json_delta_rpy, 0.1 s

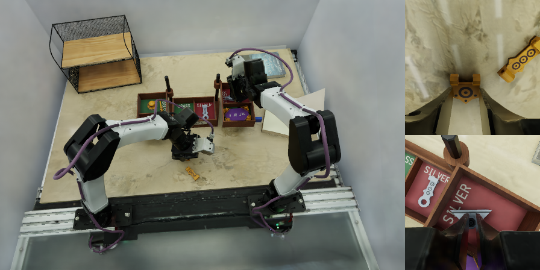R 413 -194 134, 67 33 -66, 44 -90 0, 11. L 215 14 20, -8 -32 -94, -98 17 3, 35. Camera -166 -35 902, 47 -3 -88, -8 -100 -1

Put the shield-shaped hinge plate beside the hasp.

{"right": {"grip": 0.27}, "left": {"grip": 0.58}}
